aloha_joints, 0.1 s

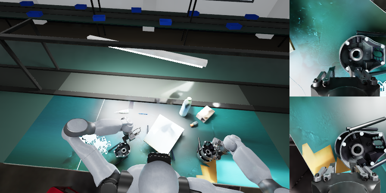R joints -42 -26 -6 111 32 -28 -65, 286 -501 163, 4 -2 -100, 90 -43 5, 35. L joints 116 45 -69 -116 -14 4 60, 367 210 107, -3 5 -100, -60 80 5, 34. Camera -94 58 1240, 67 3 -74, 8 -100 3
[2.023, 0.777, -1.199, -2.028, -0.237, 0.063, 1.043, 0.38, -0.737, -0.462, -0.109, 1.944, 0.554, -0.485, -1.129, 0.39]

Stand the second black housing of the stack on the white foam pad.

[2.023, 0.777, -1.199, -2.028, -0.237, 0.063, 1.043, 0.38, -0.739, -0.462, -0.106, 1.947, 0.553, -0.484, -1.128, 0.40]
